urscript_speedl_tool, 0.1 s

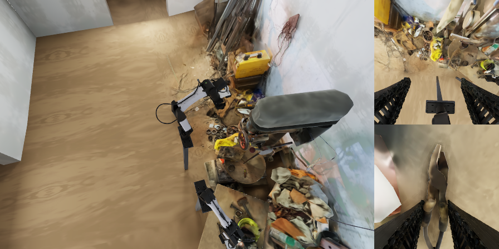R 325 1851 -67, 9 97 -21, -92 0 -40, 46. L 235 1059 783, 45 88 13, 29 -1 -96, 94. Camera 1599, 0 87 50, 100 0 0

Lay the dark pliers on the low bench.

speedl(in_tool([0.000, 0.000, 0.000, 0.00, 0.00, 0.00]), a=5) # right
rq_move(255) # right
speedl(in_tool([0.000, 0.000, 0.000, 0.00, 0.00, 0.00]), a=5) # left
rq_move(0) # left
